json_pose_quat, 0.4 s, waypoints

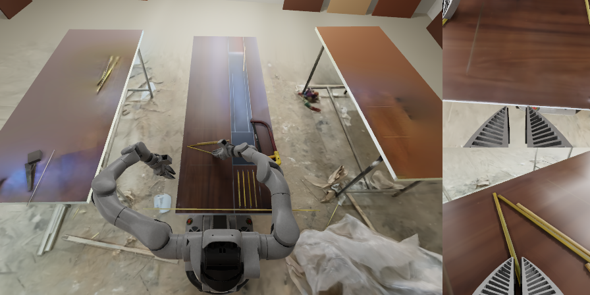R 724 48 17, 41 57 -71, 81 -58 0, 8. L 508 299 77, 3 -42 -91, -100 -8 1, 25. Camera -179 18 1380, 57 -1 -82, 0 -100 2
{"right": {"position": [0.724, 0.048, 0.017], "rotation": [0.173, -0.822, -0.422, -0.340], "gripper": 0.008}, "left": {"position": [0.508, 0.299, 0.077], "rotation": [0.149, 0.718, -0.662, 0.157], "gripper": 0.025}}

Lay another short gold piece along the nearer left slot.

{"right": {"position": [0.723, 0.048, 0.021], "rotation": [0.170, -0.825, -0.417, -0.340], "gripper": 0.000}, "left": {"position": [0.508, 0.300, 0.076], "rotation": [0.144, 0.717, -0.664, 0.155], "gripper": 0.026}}
